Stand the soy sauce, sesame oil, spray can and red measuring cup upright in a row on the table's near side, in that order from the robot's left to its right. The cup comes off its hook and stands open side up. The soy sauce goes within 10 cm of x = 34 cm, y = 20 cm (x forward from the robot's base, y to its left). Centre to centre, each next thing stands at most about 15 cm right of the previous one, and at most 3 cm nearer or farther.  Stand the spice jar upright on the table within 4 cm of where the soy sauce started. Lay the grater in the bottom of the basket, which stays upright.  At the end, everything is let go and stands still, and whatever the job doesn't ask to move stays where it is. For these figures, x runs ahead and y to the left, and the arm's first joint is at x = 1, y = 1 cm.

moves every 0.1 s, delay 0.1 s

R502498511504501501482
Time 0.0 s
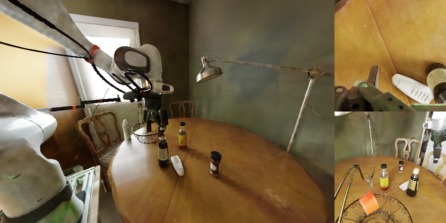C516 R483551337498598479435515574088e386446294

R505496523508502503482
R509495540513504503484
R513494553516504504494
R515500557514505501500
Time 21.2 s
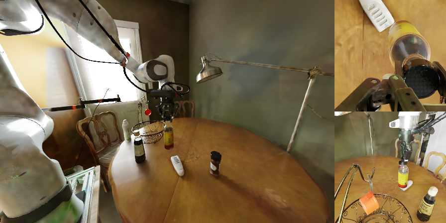C516 R495553380497600496406499533039e409446311

R435499441505474498490
R440508445506474497490
R444516450506474497490
R452523460506477497490
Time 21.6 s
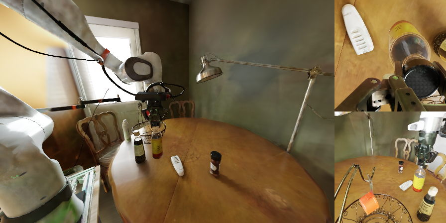C516 R479555364497600495400497507039e393445299

R460526467506480497490
R474526479505486496490
R485525488505492496490
R493518495504495496490
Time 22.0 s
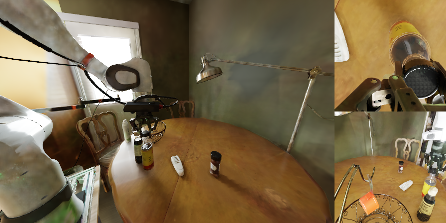C516 R468562355496600497401496490039e384446291

R497512499504497496490
R499507500503498497490
R501505501503498497490
R501506501503499497490
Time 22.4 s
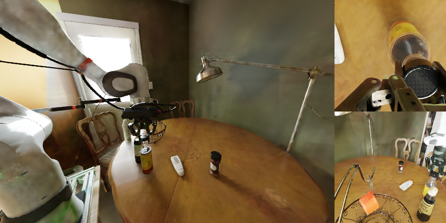C516 R466567353497600498401497488039e384446290

R501507501503499497490
R500508501503499497490
R500508500503499497490
R498507499503499497490
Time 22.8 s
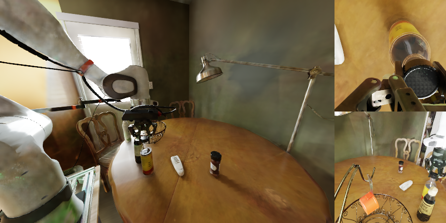C516 R467569353498600498401497488039e384446291

R497506498502499498490
R495505497502499498490
R495504497503499497490
R496503498503499497490
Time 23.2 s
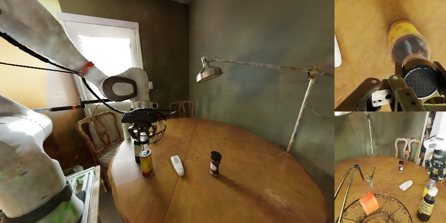C516 R466571353497600498401497488039e385446291

R497501499503499497490
R498499499503499497490
R499498500503499497490
R499498500503499497490
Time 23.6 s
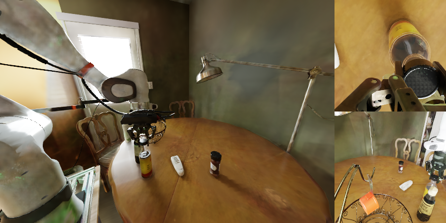C516 R465572352497600497401497488039e385446291

R499498500503499497490
R499498500503499497490
R498497499502499498490
R498498499
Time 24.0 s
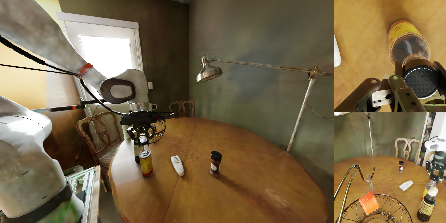C516 R465572352499600499401499487039e385446290

R499498499
hold
hold
hold
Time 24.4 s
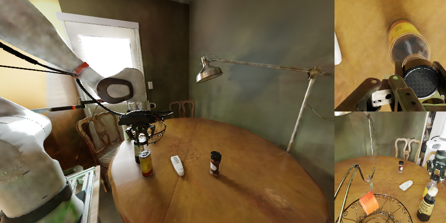C516 R465571352500600500401500486039e383447288

R502501501
R501501501
R501501501
R501501501
R501501501
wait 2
R502500501
R502500501
R502499501
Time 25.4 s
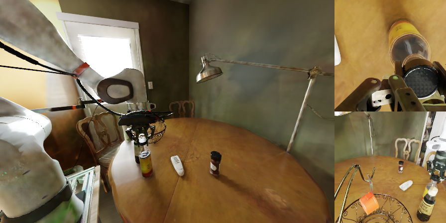C516 R465572352500600500401500486039e383447288

R502499501
hold
hold
R500500500500500500526
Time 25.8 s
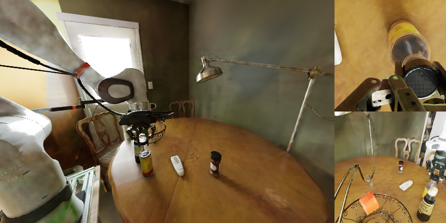C516 R465572352500600500401500486039e384447289

R499500499500500500526
R499500499500500500526
R499500499500500500519
R497502497499500500510
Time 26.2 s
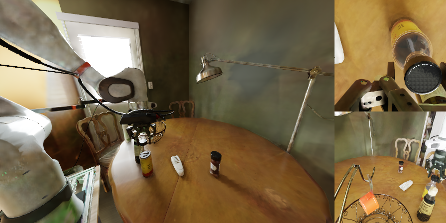C516 R466571353500600501401500486059e384447289

R496503497
R496503497
R496503497
R496503497
R496502497
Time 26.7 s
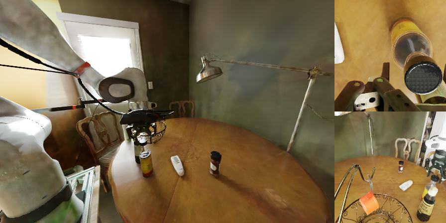C516 R466571353500600500401500486065e384447289

R497501498
hold
hold
R500485499
